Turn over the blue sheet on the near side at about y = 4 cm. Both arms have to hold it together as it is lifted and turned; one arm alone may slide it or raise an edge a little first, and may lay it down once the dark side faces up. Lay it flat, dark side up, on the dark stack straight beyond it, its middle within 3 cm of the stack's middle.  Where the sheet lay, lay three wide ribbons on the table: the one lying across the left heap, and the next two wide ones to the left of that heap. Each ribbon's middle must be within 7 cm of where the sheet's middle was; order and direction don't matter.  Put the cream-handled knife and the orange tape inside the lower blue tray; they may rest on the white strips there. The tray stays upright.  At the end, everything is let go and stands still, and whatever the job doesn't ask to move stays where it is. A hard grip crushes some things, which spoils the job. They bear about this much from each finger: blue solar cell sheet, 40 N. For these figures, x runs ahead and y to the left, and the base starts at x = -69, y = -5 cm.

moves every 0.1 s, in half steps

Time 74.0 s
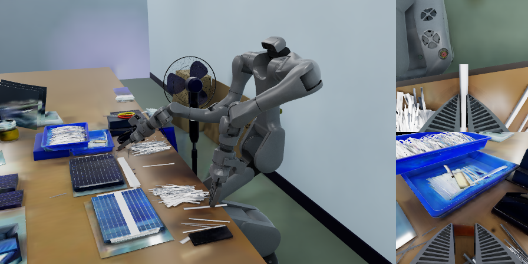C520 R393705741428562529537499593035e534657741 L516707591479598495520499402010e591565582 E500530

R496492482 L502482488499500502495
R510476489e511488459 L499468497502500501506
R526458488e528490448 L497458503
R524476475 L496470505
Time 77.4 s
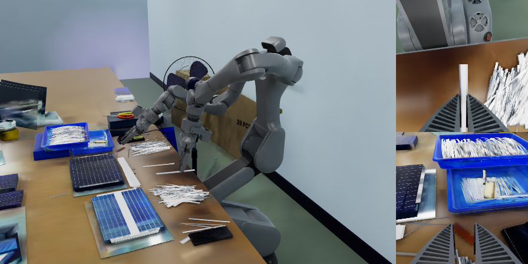C520 R396697740426566487481498598035e531659769 L483695647478597494525500403010e547557606 E500530

R501502503501482496500e481478568 L463506561
R498500506503484497500e483474568 L462508563
R494496511502490501500 L475506540
R493494506502490501500 L477508540500498500500e473524526
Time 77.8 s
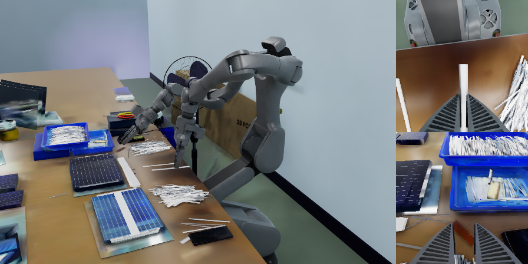C520 R396698740430568479469498595035e528654781 L476695659478597494525500403010e539559616 E500530

R499498497501484498500 L468510552e467528537
R499498502501482496500 L465518560
R493492506503484499500 L465518560
R492492504503484499500 L467520560500498500500
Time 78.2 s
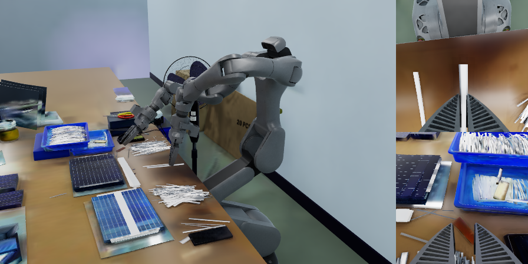C520 R397698740435570471458498591035e525649789 L469698670478597494526500404010e533564624 E500530

R492494504503484499500e478460547 L468522558
R490492509503484499500e479458546 L467526560
R489488513503486499500 L466528562
R490490509502492501500 L481520544
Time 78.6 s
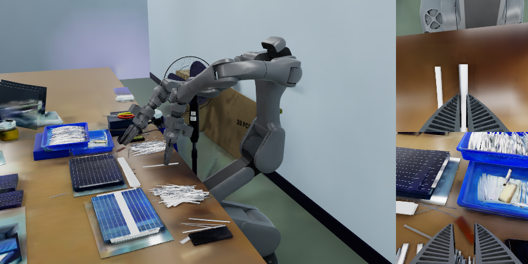C520 R397698740440572465448498586035e522643795 L462702681478597493527500404010e528570635 E500530

R492490505502490501500 L492520527
R495496502503484497500 L493524519
R488492508503484497500 L495520513
R484486509503484499500 L497514508
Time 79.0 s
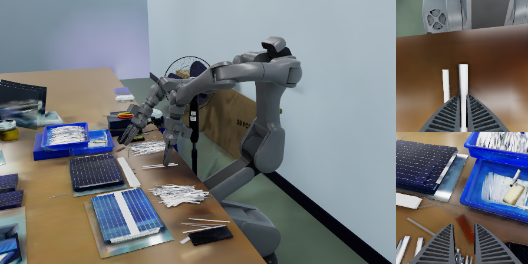C520 R397699740447575460439499579035e519638798 L461705684479597493528500404010e527573639 E500530

R486486508502484501500 L497506503500500500517
R486486508502484501500 L497502501500500500517
R489490507503484499500 L497500501500500500511
R487488506503486499500
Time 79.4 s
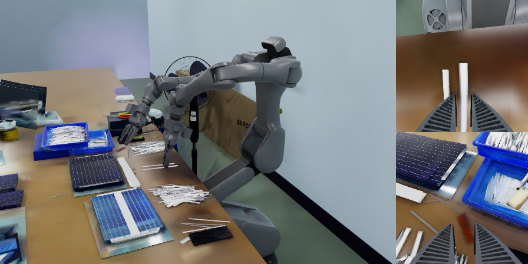C520 R397699741454576455430499571035e515633799 L461706684479598493528499404025e527573639 E500530

R487486506503486499500 L497490501
R490488505501484498500 L497478501
R488486504500488500500 L499472502
R486486503502492501500 L500472500
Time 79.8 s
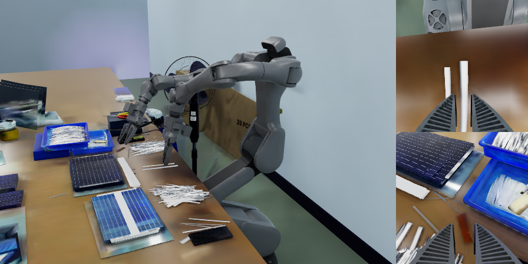C520 R396699742459578452424500565035e511630797 L461703684479597493527499404026e527572639 E500530

R493492502 L500476500
R492490499499496502500 L500480500
R497496497 L500482500e504478506
R496498499500496500500 L500484500e504478508
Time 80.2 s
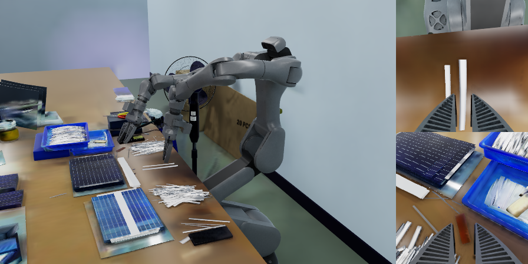C520 R395698743460578452422499563035e510629797 L461699684479598493528499404026e527569638 E500530

L497482503
R496494499500496500500 L499484504
L501490503
L501494503
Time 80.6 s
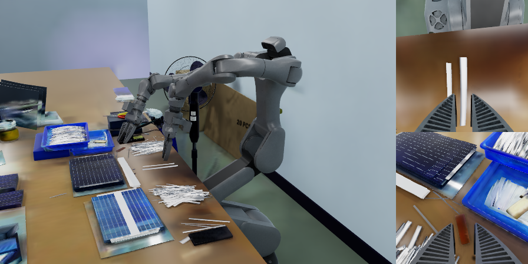C520 R395697742462578451421500561035e509628796 L461697684479597493527499404026e528567639 E500530

hold
hold
hold
hold
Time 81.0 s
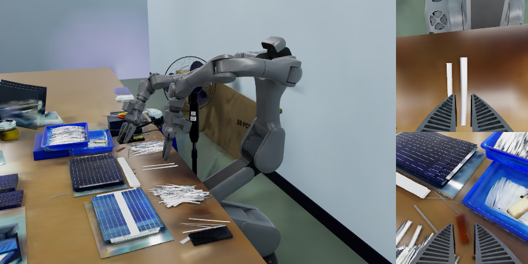C520 R395698742462578451421500561035e509628796 L461696684479597493527499404026e528566638 E500530

hold
hold
R499504497 L508498473499502502500
R498508495 L516496446499506502500
R496508492 L513492430499506502500
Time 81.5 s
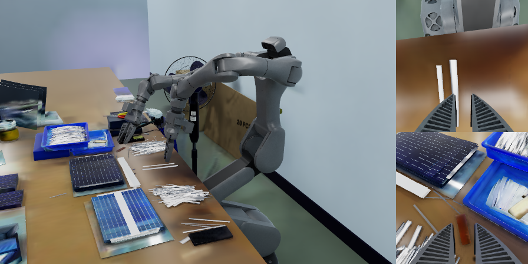C520 R395699742462578451420500561035e508629795 L464696678479597494525499403026e530564633 E500530

R496506494 L513490430501506503500
R494506493 L513492430500506504500
R494506493500498500500 L515492431499506502500
R496506492 L515494431499506502500
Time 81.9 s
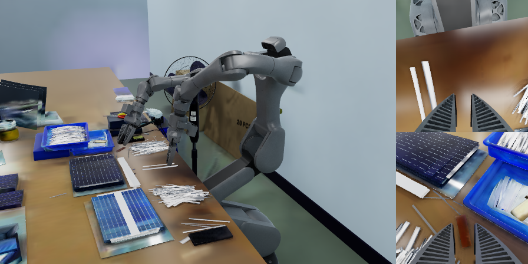C520 R394700741463579450420500560035e508629793 L467695664477597495521500402026e535560622 E500530

R495504492 L513494430500508504500
R496506494 L515496431501508503500
R496506494 L517496432499506502500
R496506494 L516498433499506502500e536502447
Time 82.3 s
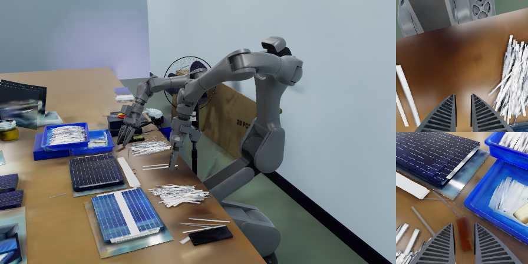C520 R394701739463578450420500560035e507629792 L471694650475597496515499401026e542558613 E500530

R494508493 L516498433501508503500e539504446
R494508493 L519502432501508503500
R495506492 L519502432499506502500
R496506494500498500500 L516498433499506502500
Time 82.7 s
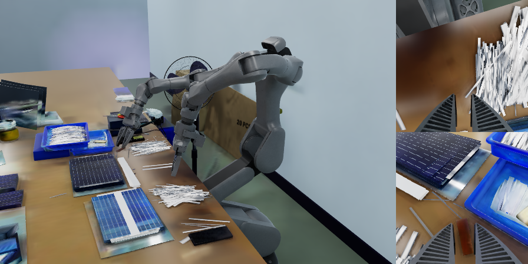C520 R393703738463579450420500559035e506630790 L475695637474597497510500400026e550558603 E500530

R496506494 L517498432501508503500
R493508491 L517498432501508503500
R493512489 L519500432499506502500
R498510495 L519500432499506502500
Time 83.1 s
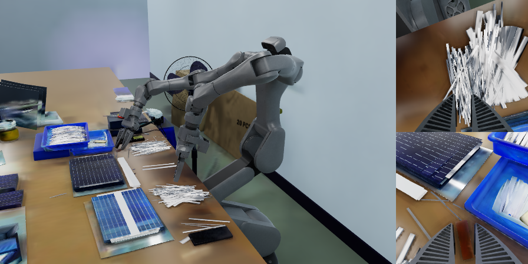C520 R392705737463578450419500559035e505630788 L479695623473596499504500400026e558558597 E500530

R501506503 L519500432499508502500
R503506510 L517498432499508502500
R507510511 L516498429501506503500e545512470
R508510514 L518500428501506503500e545514470
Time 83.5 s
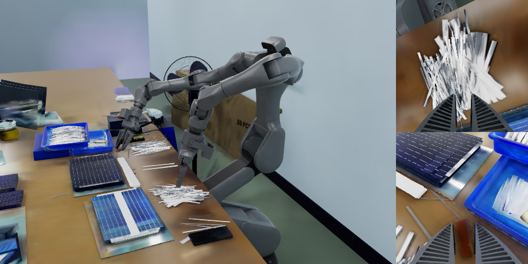C520 R392706737463578450419500559035e506631788 L482694610471596501497500400026e566558591 E500530

R507508511 L522502429500504500500
R505508510500502500495 L521502431500506500500
R504506508500502500495 L516500429499506502500
R503508510501502498491 L519502426499506502500
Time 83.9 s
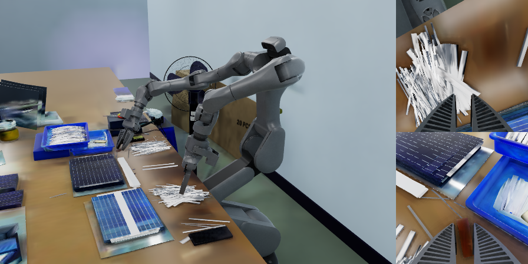C520 R393706737463578449419500558028e506631789 L486695596471596502492500400026e573560588 E500530

R501506509501502498491 L520500424499506502500
R501506509501502498491 L514500452e526512486
R504506506501500498491 L512504455499502502500e523514489
R504504506501500498492 L521514444
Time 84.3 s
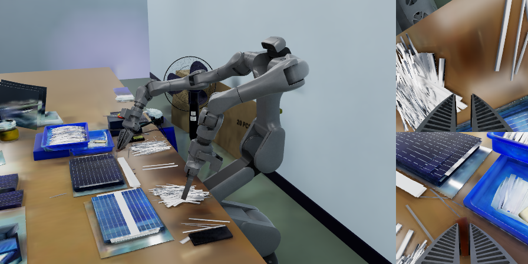C520 R392706738463578449419500559016e506631789 L489695587469595503489499401026e578562585 E500530

R503504503501500498493 L513510458
R504498506500500500495 L505506463499500502500
R504492506502500501495 L509510459
R504490506500502500506 L509510459
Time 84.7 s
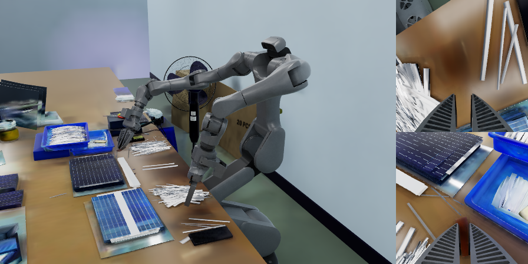C520 R393705739463578450419499558015e506631790 L492697578470595503488500401026e580563584 E500530

R500482504 L505508468
R501482503 L504510472
R500482500 L505510476
R500484500 L505510481
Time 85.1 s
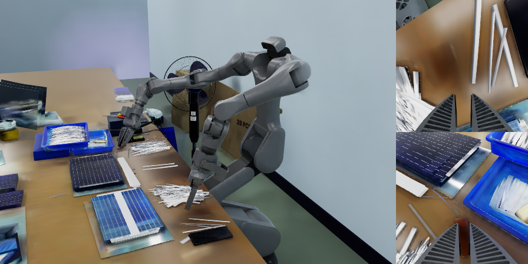C520 R393703739463579450419499559015e507630791 L493698573469595503489499401026e580564584 E500530

R500484500 L504508482
R499482497 L506508483
R499484497 L506508483
R499482497 L504508482
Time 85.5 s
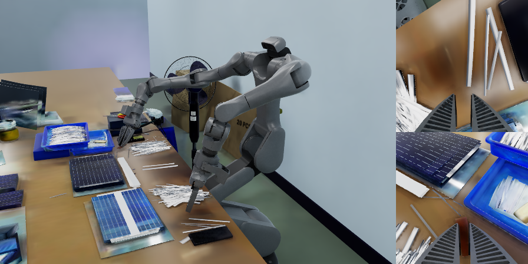C520 R394702740463579451419499559015e507629792 L494699571469595503489500401026e581564584 E500530

R497482497 L503506486
R497486497 L503506492
R497490497 L501504496
R497490497 L502504494
R497490497 L502504494
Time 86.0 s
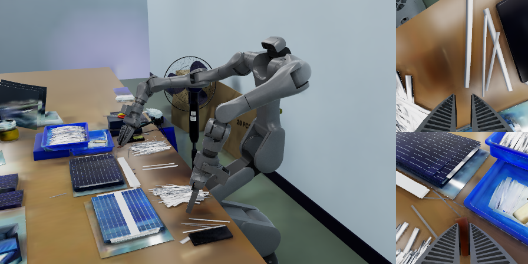C520 R394701740463579450419499559015e507629792 L494699570469595503489499401026e581565584 E500530

R497490497 L502504494
R498492499
R498496499
hold
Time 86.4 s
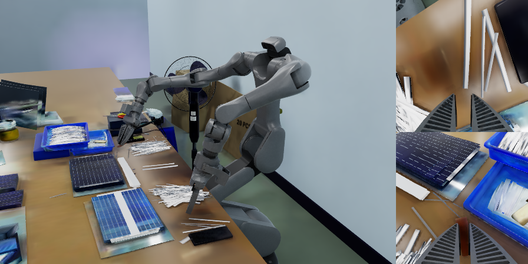C520 R393700740463578450419500559015e507629792 L494700569469595503489499401026e581565584 E500530

hold
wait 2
R498478499 L505504498500502500500
R494458500500504500500 L512510496
R476462502499518504500 L514512497
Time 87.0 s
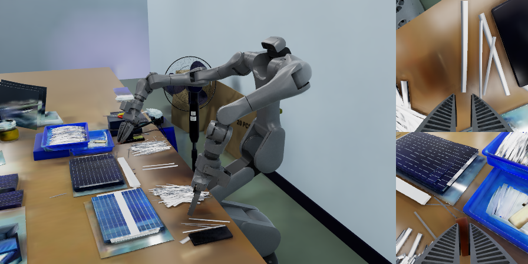C520 R391694739460577451422499562015e506628792 L496701568469595503488499401026e582566583 E500530

R461480503498530506500 L513512499
R466508500499534502500 L511512498
R468516495497536501500 L513512499
R469516491497536503500 L511510500
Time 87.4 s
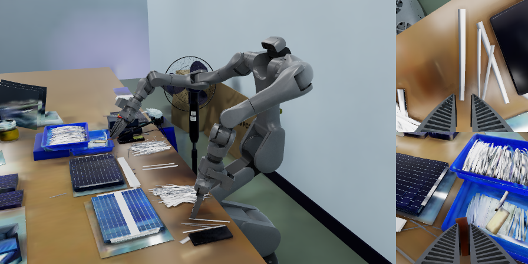C520 R382691741447575460438498578015e506631789 L498703567469595503488499401026e583567583 E500530

R470520489497534503500 L506510502
R471522487495534502500 L501510503
R468518488495536502500 L501510503e488494504
R468522488496536500500 L506508500e492494504
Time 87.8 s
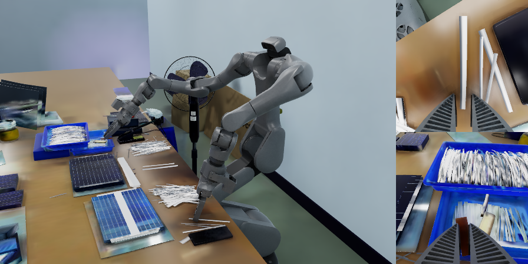C520 R371692742433571477465498594015e506637777 L500706567470595503488499401026e583567583 E500530

R500500500500500500500 L500500500500500500500 B500500500
R500500500500500500500 L500500500
R486500527503512503500 L496496499
R500512494 L496494499
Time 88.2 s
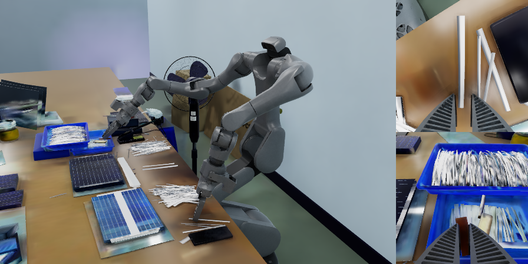C520 R370691742432570479468498595015e505638774 L500706566470595503488500401026e583568583 E500530

R503508497
R502506501
R502506501
R502504501
hold
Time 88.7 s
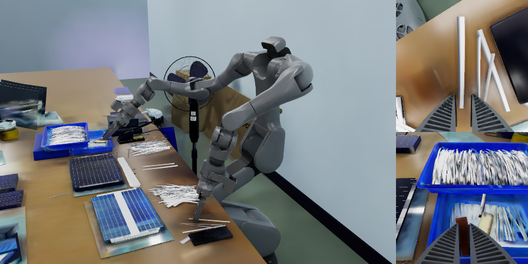C520 R370692742432570479469498595015e506638773 L500706566470595503488500401026e583568583 E500530

hold
hold
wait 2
R487508495500512500521 L501502503499500502500
R474516488497526501522 L503502503
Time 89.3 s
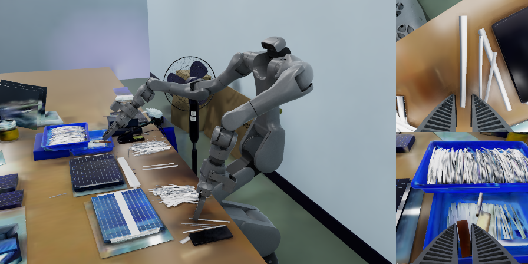C520 R369694743431570484475498597028e506639770 L500706567470595503488500401026e584568583 E500530

R476520478496522500513 L504502500499502502500
R483520477496516500500 L504504500
R488518491497508501500 L504504501
R494522493 L504502501
